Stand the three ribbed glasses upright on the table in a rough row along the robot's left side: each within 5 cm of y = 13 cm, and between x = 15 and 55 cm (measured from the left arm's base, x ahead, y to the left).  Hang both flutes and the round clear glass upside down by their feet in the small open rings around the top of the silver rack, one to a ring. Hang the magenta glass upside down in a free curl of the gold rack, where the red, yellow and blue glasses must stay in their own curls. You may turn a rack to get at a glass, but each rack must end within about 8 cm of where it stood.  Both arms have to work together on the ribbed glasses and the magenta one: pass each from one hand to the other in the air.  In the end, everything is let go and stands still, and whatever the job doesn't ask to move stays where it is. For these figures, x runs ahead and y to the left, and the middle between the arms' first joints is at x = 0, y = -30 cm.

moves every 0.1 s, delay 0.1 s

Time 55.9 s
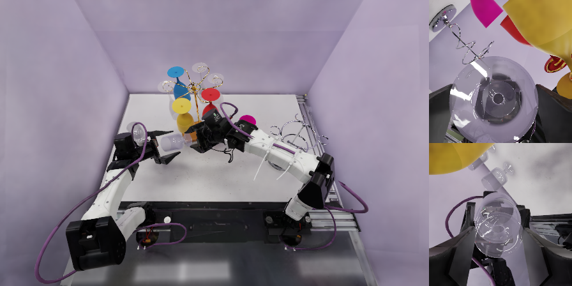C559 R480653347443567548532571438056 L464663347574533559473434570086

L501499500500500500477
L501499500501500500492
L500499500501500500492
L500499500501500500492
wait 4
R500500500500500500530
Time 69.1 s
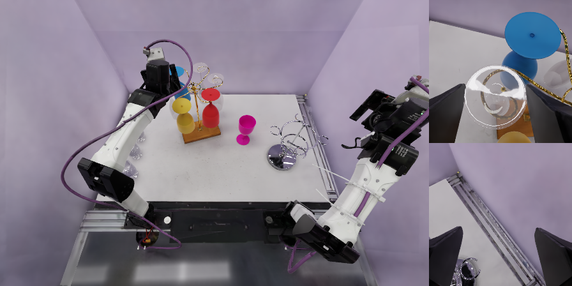C559 R632609344555523581583500444085 L448630400479535591597493525070

L500490499
L502485498
L504481496
L501481499
L496485501
L494492505
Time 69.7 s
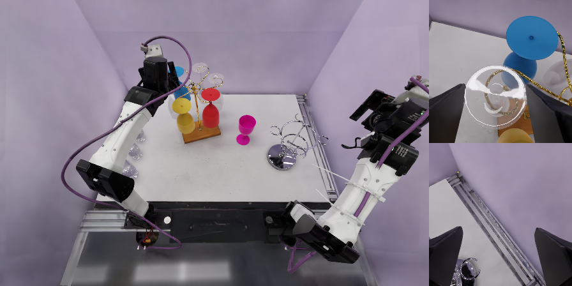C559 R632609344555523581583500444085 L448626399479536591597493525070

L495493507
L494492511
L495491513
L497491511
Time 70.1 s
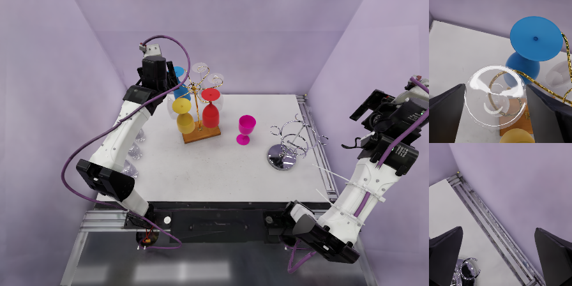C559 R632609344555523581583500444085 L446627400478537590596494526070

L499491508
L500491505
L500490505
L500490505
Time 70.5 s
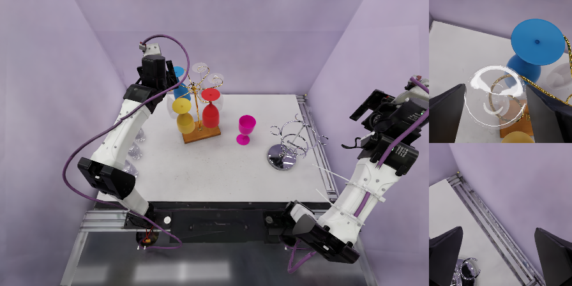C559 R632609344555523581583500444085 L446627400478537590596494526070

L500490505
L500491504
L500495502
L499499501
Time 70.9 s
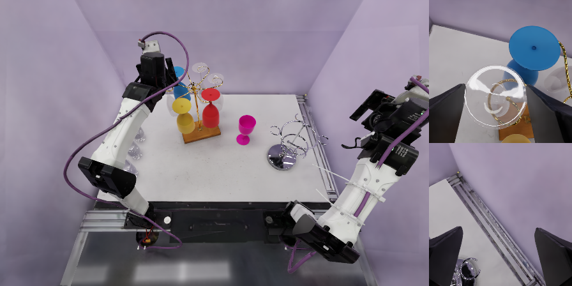C559 R632609344555523581583500444085 L446625402479535591597493525070

hold
hold
hold
hold
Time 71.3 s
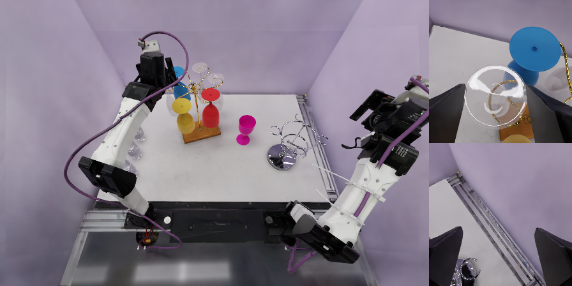C559 R632609344555523581583500444085 L446625402479536591597493525070

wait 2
L502500502498501502490
L503500505497502504490
L506501507495503505490
L507504506494503506490
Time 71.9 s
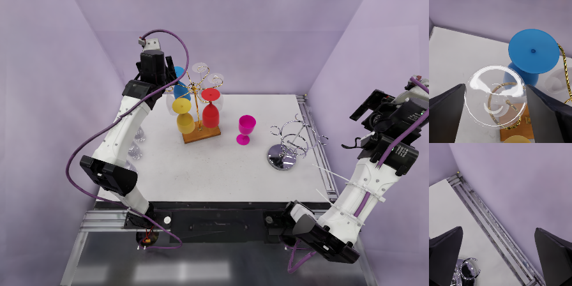C559 R632609344555523581583500444085 L446624403479536591597495524070

L508506505493503506490
L508506503493504507490
L508505503493503507490
L508505503494503506490
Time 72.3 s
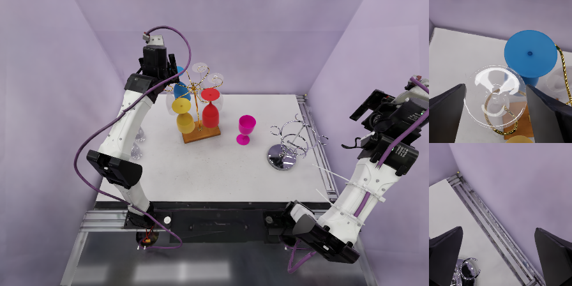C559 R632609344555523581583500444085 L447624406480540589598501521070

L510505502494503506490
L510506501494504505490
L511505500495504504490
L512505500495504504490
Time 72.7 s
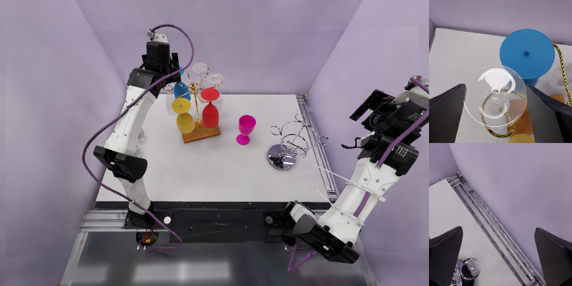C559 R632609344555523581583500444085 L448624407480543588598505519070

L514505499496504503490
L516505499496504502490
L517505497496504501490
L517504495496503500490
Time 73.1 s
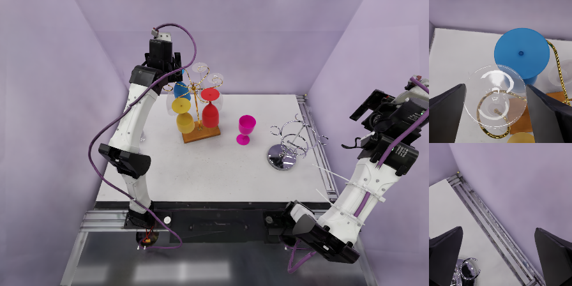C559 R632609344555523581583500444085 L451624408482545587598508516070

L517505493496503499490
L518506490496503498490
L517506489496502498490
L516505488497501497490
